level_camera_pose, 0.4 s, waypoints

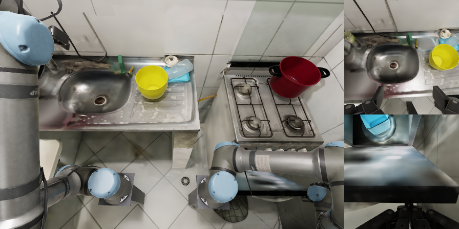R 835 1170 77, -1 99 17, 100 1 0, 1. L -371 389 465, 2 90 44, 100 -1 -4, 88. Camera 1642, 2 87 49, 100 -2 0
R709793269499599517600501500001 L407597366502590544600499496088

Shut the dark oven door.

R709783295499589546600500500000
